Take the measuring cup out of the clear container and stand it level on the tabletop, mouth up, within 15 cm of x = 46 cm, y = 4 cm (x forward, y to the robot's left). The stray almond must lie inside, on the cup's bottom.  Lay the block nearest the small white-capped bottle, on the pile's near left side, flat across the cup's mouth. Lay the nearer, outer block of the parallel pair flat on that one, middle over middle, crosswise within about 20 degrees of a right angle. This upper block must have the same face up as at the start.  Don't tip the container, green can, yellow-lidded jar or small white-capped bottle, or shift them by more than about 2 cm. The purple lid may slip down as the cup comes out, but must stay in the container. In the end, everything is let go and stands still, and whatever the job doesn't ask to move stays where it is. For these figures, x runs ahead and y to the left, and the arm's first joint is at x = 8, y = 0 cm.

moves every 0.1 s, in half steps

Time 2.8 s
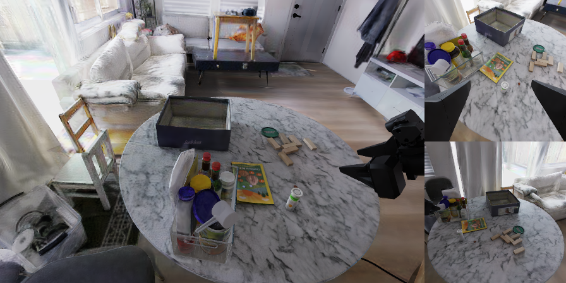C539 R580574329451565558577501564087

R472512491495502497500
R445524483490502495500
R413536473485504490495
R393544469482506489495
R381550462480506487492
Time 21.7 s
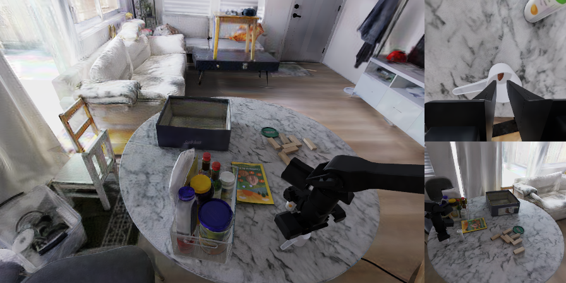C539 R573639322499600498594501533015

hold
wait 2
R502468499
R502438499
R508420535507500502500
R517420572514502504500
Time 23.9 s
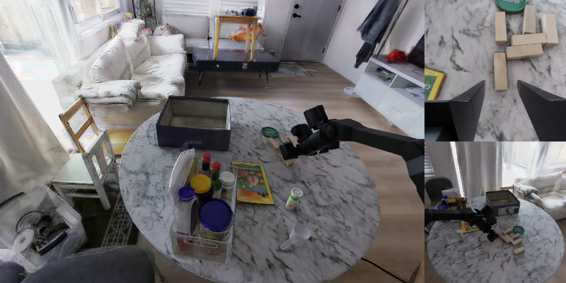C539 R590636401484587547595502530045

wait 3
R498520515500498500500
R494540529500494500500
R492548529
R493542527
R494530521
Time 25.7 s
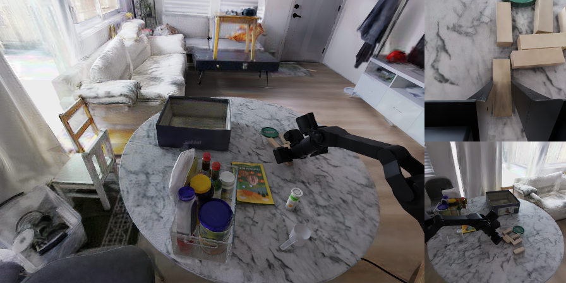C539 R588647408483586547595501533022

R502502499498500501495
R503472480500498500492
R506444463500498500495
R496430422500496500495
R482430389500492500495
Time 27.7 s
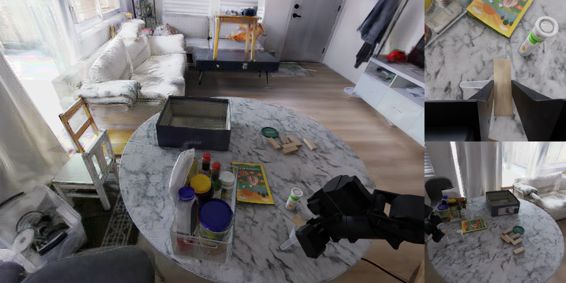C539 R573631322472587541584501555021

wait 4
R499514502500498500500
R499530504
R499526504
R498512501
R500502500500500500519
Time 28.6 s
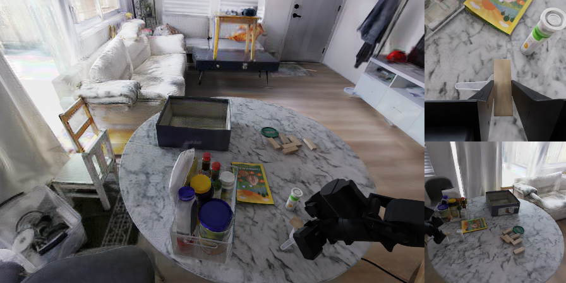C539 R572635323472587541584501555024

R500500500500498500519
R500500500500498500512
hold
hold
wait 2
R502470499
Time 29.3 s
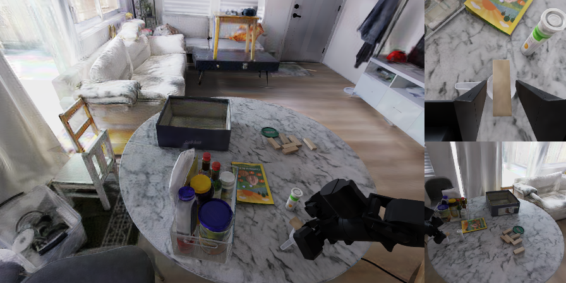C539 R572634323471586541583501555041

R502440499
R514432548505504503500
R529444592507506502500
R539460620507506504540
R541470626507506504540
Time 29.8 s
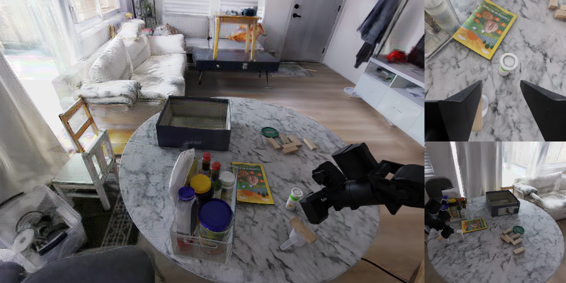C539 R578621341471584545585501552065

R541480628507508504531
R539482628509508502510
R538496629507506502500
R538504629507506504500
R539518628507506504500
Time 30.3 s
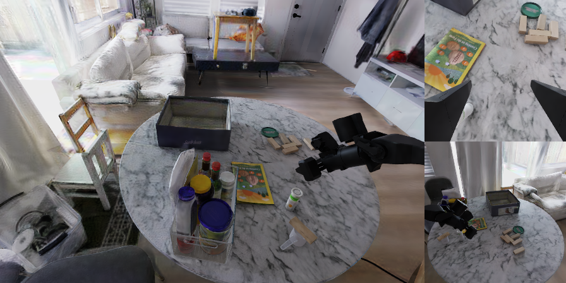C539 R588621373472580552589501546085

R539526626509506504500
R538538622507506504500
R535544621507506504500
R535546619507506504500
R539548618507508502500
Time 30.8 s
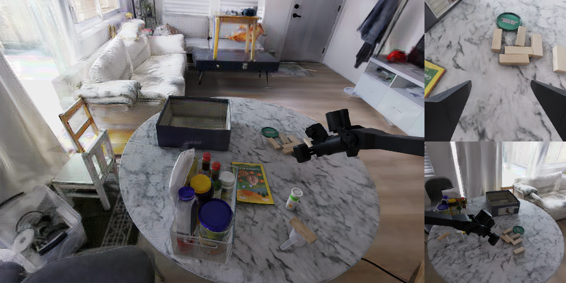C539 R597631401472576558591501542085

R527536592507504502500
R522526567505504503500
R510512533
R501504510
hold
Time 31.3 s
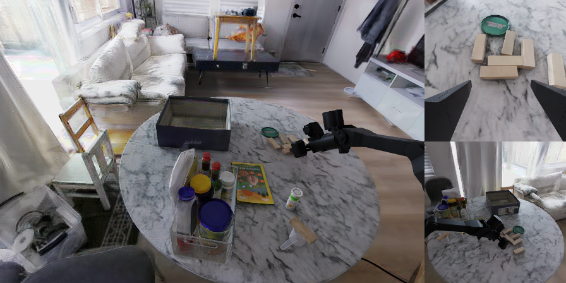C539 R601637415473574561592501539085

hold
hold
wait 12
R494516516
R491534532498500499500
R489542534
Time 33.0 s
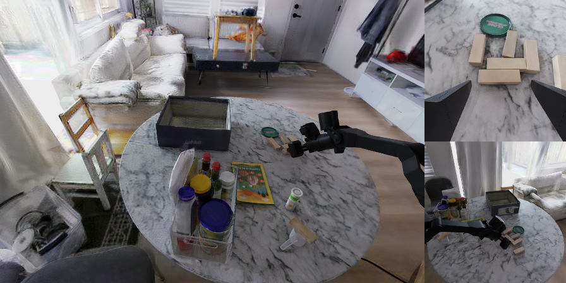C539 R600641418473575561592501540085

R486538529
R490528524
R493522519
R496512509500502500495
R499504502500502500495
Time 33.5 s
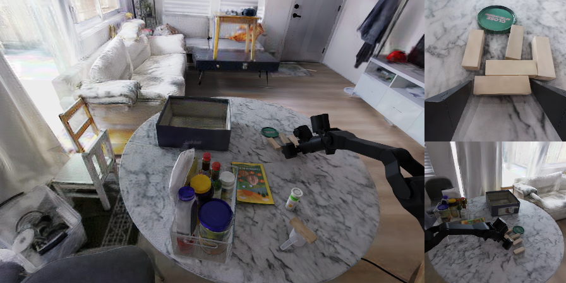C539 R598647423473575560592501539080

R500504500498500501492
R500504500498500501492
R502502501500500500492
R500502500500500500492
R500504500499500498495
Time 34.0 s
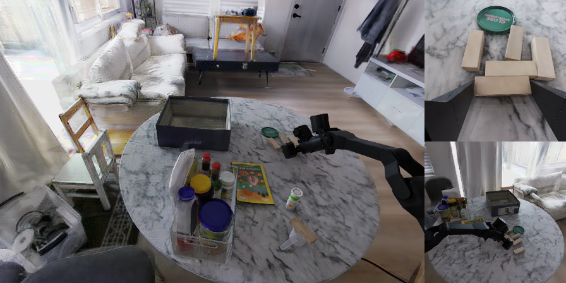C539 R598647423473575560592501539073

R499502498500500500495
R505474480500500500506
R508446464
R496436422500496500500
R476436388500494500500
